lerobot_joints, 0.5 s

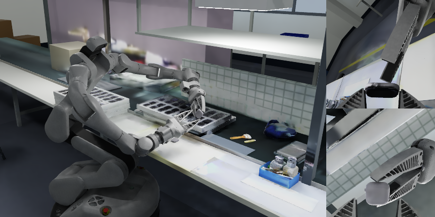R joints 34 -60 -133 -106 -58 -39 -46, 562 -9 165, 48 85 21, -75 28 60, 52. L joints 14 65 36 -106 -15 -16 -43, 580 45 169, 39 -84 -37, -62 6 -78, 43. Camera 974 -1606 810, -32 88 -34, 94 34 0
{"right_j1.pos": 33.9, "right_j2.pos": -59.8, "right_j3.pos": -133.4, "right_j4.pos": -105.6, "right_j5.pos": -57.8, "right_j6.pos": -39.1, "right_j7.pos": -45.7, "right_grip.pos": 43, "left_j1.pos": 14.5, "left_j2.pos": 65.4, "left_j3.pos": 36.4, "left_j4.pos": -105.7, "left_j5.pos": -15.0, "left_j6.pos": -15.9, "left_j7.pos": -43.0, "left_grip.pos": 36}

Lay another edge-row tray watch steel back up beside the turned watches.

{"right_j1.pos": 33.4, "right_j2.pos": -57.2, "right_j3.pos": -132.4, "right_j4.pos": -105.0, "right_j5.pos": -57.1, "right_j6.pos": -39.8, "right_j7.pos": -43.9, "right_grip.pos": 44, "left_j1.pos": 14.5, "left_j2.pos": 65.4, "left_j3.pos": 36.4, "left_j4.pos": -105.7, "left_j5.pos": -15.1, "left_j6.pos": -15.9, "left_j7.pos": -42.9, "left_grip.pos": 32}
